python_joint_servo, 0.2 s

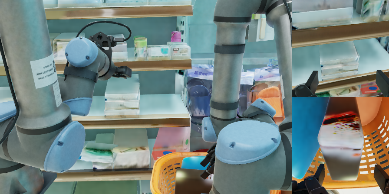R joints -82 -131 -141 3 125 96, 359 -203 744, -8 58 -81, -100 -4 7, 77. L joints -100 -85 -159 35 100 -8, 391 126 1064, 88 3 -47, 5 -100 3, 87. Camera -553 -192 1367, 91 19 -36, 21 -98 0
right.servo_j([-1.423, -2.291, -2.461, 0.045, 2.189, 1.683])
right.gripper.move(0.077)
left.servo_j([-1.741, -1.478, -2.774, 0.613, 1.751, -0.148])
left.gripper.move(0.087)

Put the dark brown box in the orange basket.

right.servo_j([-1.418, -2.076, -2.474, -0.153, 2.189, 1.689])
right.gripper.move(0.078)
